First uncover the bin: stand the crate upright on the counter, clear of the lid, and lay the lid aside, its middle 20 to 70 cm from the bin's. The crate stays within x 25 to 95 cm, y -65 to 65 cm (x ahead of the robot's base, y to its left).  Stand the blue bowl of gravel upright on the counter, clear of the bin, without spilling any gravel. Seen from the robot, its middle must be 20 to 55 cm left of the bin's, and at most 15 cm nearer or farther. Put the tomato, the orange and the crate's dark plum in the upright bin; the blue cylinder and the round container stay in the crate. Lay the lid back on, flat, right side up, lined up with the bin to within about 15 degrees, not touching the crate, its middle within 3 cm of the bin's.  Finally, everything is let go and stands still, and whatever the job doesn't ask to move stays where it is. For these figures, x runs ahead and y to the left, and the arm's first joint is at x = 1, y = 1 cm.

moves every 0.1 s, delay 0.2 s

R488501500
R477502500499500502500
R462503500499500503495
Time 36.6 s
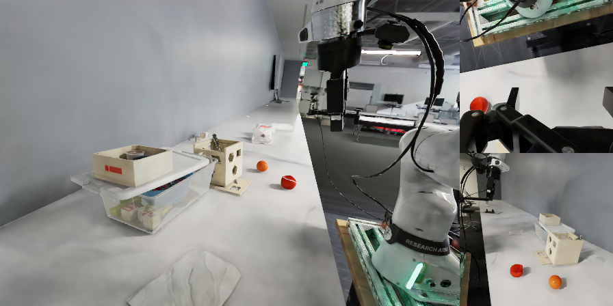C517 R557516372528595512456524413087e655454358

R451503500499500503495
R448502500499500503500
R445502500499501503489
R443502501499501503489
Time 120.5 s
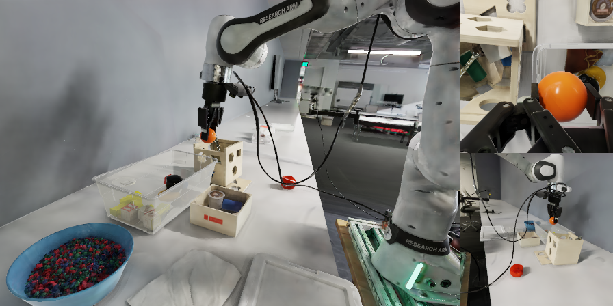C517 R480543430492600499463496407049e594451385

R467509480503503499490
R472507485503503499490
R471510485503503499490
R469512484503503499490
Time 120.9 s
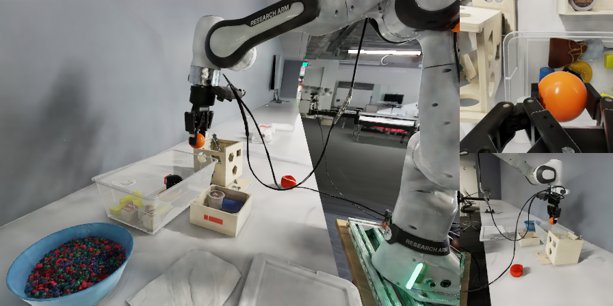C517 R473546423492600499463496407049e589453386

R465514481503502499490
R471511486503502500490
R471514485503502500490
R470516485503503500490
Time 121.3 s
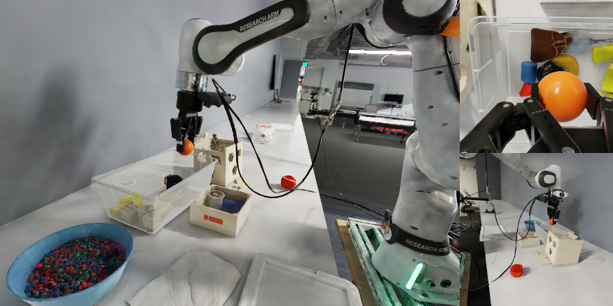C517 R464550416492600499463497407049e583456387

R467519482503503500490
R473515487503503500490
R473519488503503500490
R473523489503503500490
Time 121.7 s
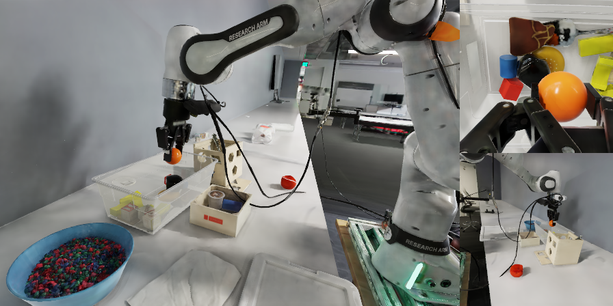C517 R457556409492600500463497407049e576460387

R471528487503503500490
R476522490502502500490
R480526493502502500490
R483526497503502500490
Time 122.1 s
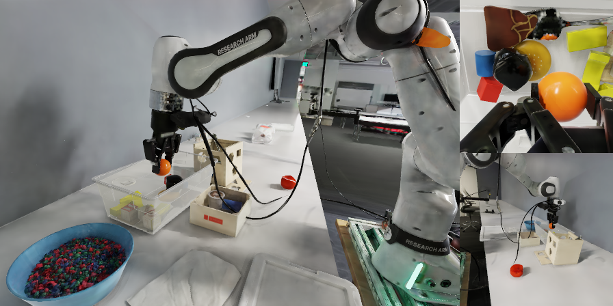C517 R450564404492600500463497407049e570465387

R486526499503503501490
R488523500503503501490
R491519501503503500490
R493514503503502500490
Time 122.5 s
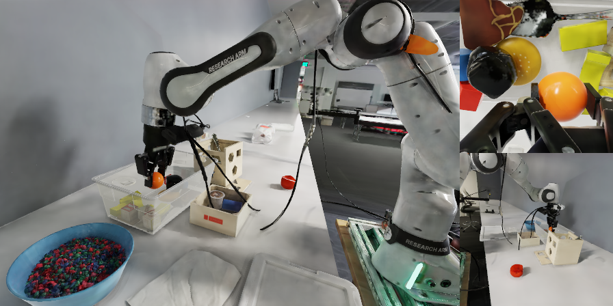C517 R447573401492600500463497407049e565469388

R494510504503502500490
R495508505503502500490
R495504505503503500490
R496504505503503500490
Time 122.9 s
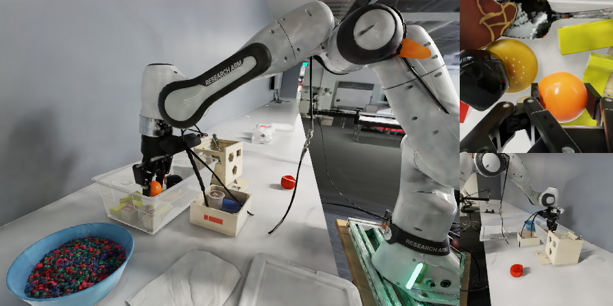C517 R446579400492600500463497407049e562472388

R496504505503503501490
R496505506503502501490
R497506506503502500490
R498504506503502500490
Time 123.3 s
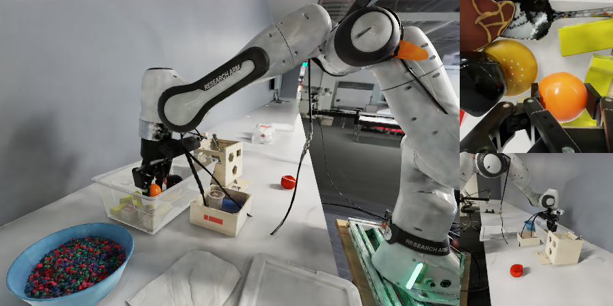C517 R445581400491600500463497407049e561473388

R498501505503502500490
R498498505503502500516
R498497505503502500516
R498496505503502500516
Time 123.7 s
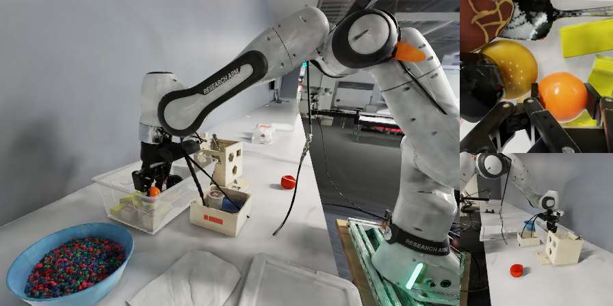C517 R445584400491600500463497407049e561474388

R498496505503502500509
R498497504
R499498503
hold
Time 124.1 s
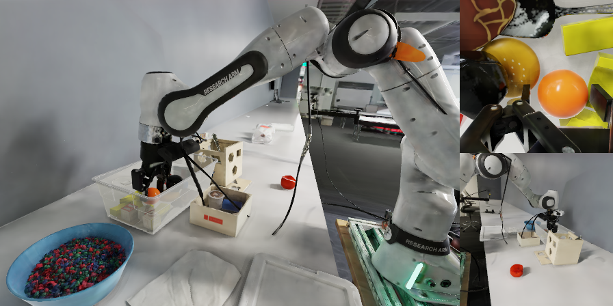C517 R445583401491600502462498408065e561474388

hold
hold
hold
hold
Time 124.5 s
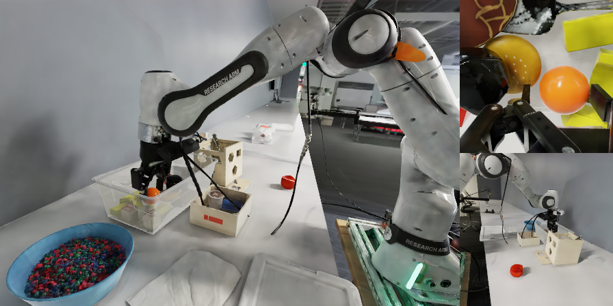C517 R444583402491600503461499408065e561474388

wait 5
R501487499
R500476499
R504457500
R509441501
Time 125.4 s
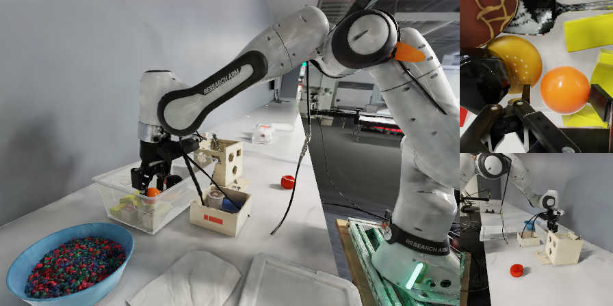C517 R444582402492600503461499408065e561474388

R524431504
R536427508498499499500
R552435513497499499500
R565445516497498498500
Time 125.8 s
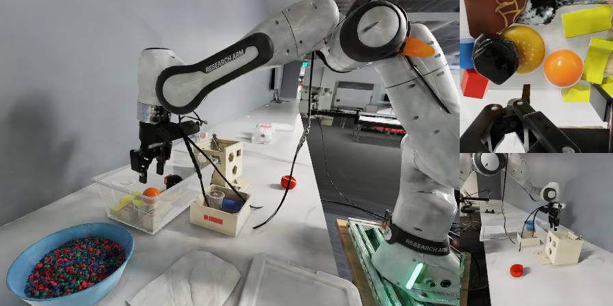C517 R445567404492600505460501408065e565469388

R569463516497498498500
R568476513497498499500
R565485510497498499500
R551492504497498500500
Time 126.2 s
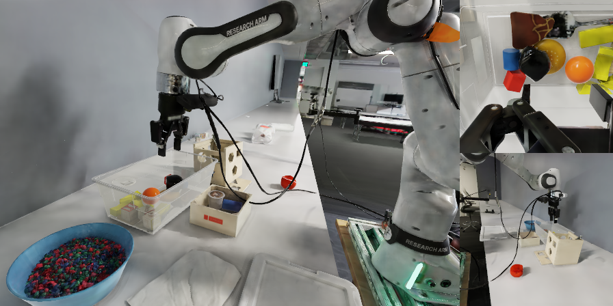C517 R457550411493600504459501409065e577460387

R550495505497498500500
R551497507497498501500
R554497510498498501500
R545497508498498502500
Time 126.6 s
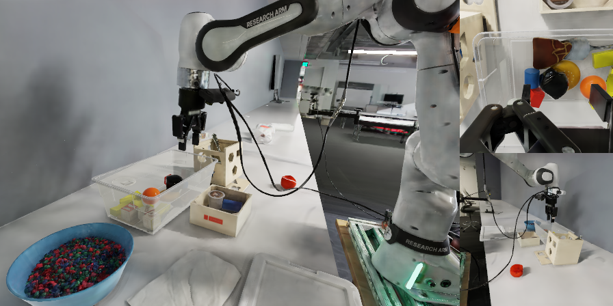C517 R470547415496600503459501409065e587454385

R546498509498498503505
R547501509498498503505
R551503512498498503500
R541503509499498504500
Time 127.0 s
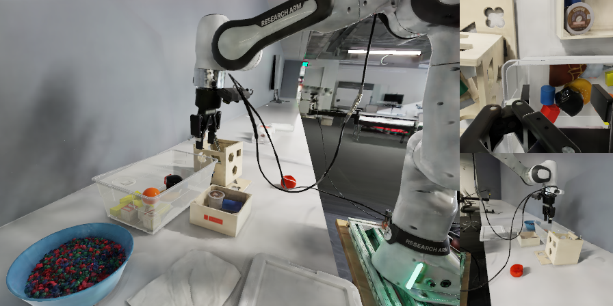C517 R482547419498600502459501409068e595450383

R542504510499498504500
R543505510499498504500
R548507512498499504500
R539506509498499504500
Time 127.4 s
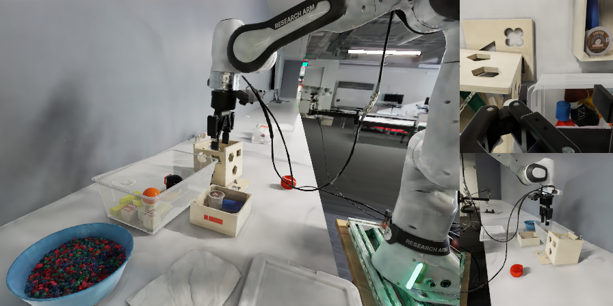C517 R494547424499600502460502408070e602448380

R541507509499499504506
R542508509499498505506
R546510511499498505505
R538508508499499505500
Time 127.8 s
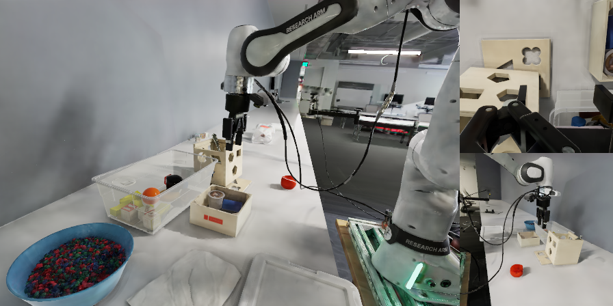C517 R505549428501600501460501408074e608446378

R539509509499499505500
R541511509499499505500
R545513511499499504500
R537511508499499505500
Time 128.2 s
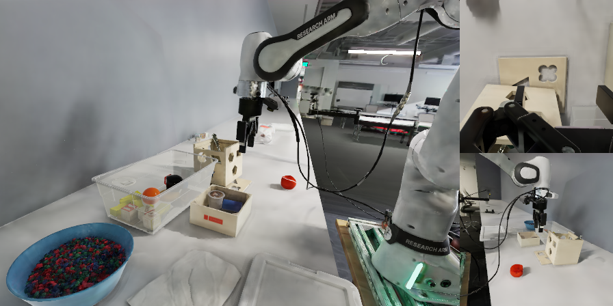C517 R516552433501600501460501408077e614445376

R537511508500498505500
R539512509500498505500
R544514511500498504500
R537512509500499504500
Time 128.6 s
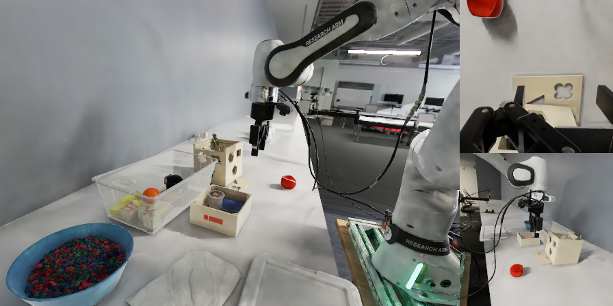C517 R526555437502600500460500408077e618445375

R537513510501499504500
R539515511502498504500
R543517513502498504500
R536514510502498504500
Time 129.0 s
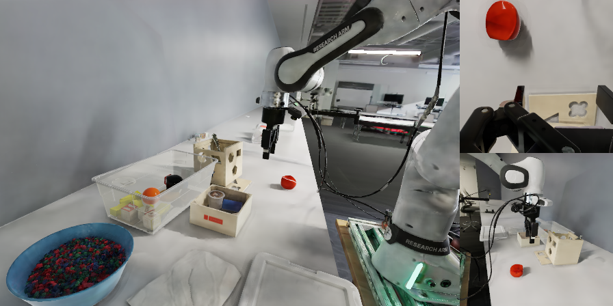C517 R537558441502600498459499409077e622445373

R534515509502498504500
R529514507502498504500
R527515507502498504500
R525514506502498504500
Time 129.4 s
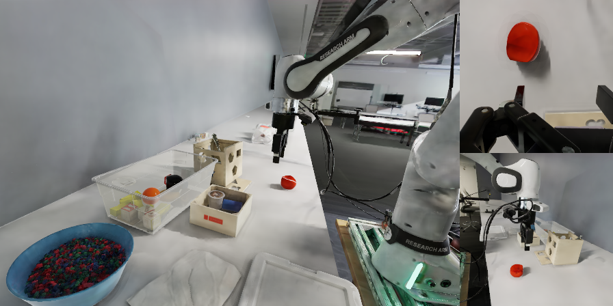C517 R546563444502600498459499409077e625445372

R522512505502498503500
R518509503502498503500
R514509502503498504500
R511509501503498504500
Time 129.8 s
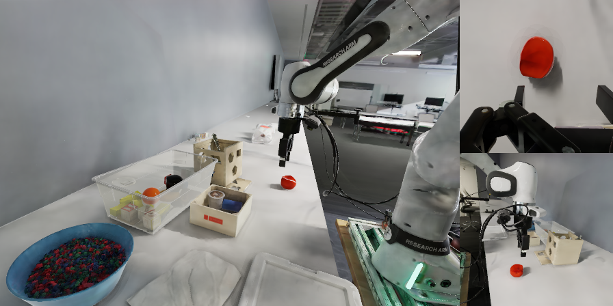C517 R553566447502600497459498409077e626445372

R510510500502498504500
R510511500502498504500
R509511501502498503500
R508510501502498503500
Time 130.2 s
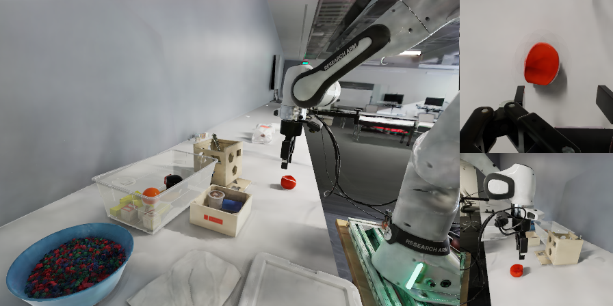C517 R555568447502600497459498409077e626445373

R506508501502498503500
R505506501502498503500
R505506501502498503500
R505505501502498503500
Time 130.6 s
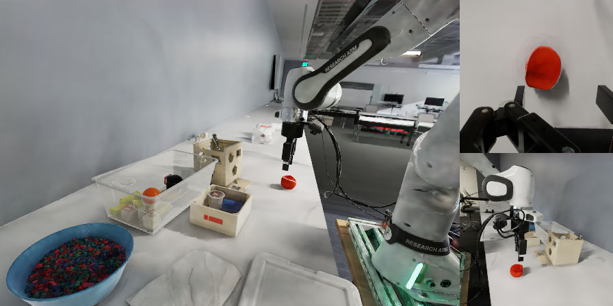C517 R556569447502600497459498409077e626445373

R505504501502498503500
R503502500
R501499499
R500497498
